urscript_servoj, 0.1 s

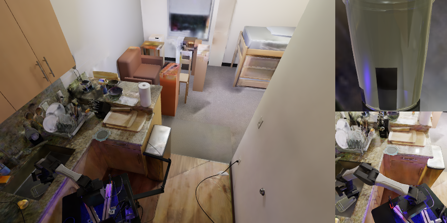R joints 45 166 128 -49 -20 -62, 337 366 -83, -21 27 -94, 94 32 -11, 73. Camera -786 -352 1499, 67 -29 -68, -40 -92 0
servoj([0.7868, 2.8924, 2.2322, -0.8636, -0.3428, -1.0890])
rq_move(3)

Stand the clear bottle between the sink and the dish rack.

servoj([0.7955, 2.9460, 2.2592, -0.8485, -0.3306, -1.0822])
rq_move(2)
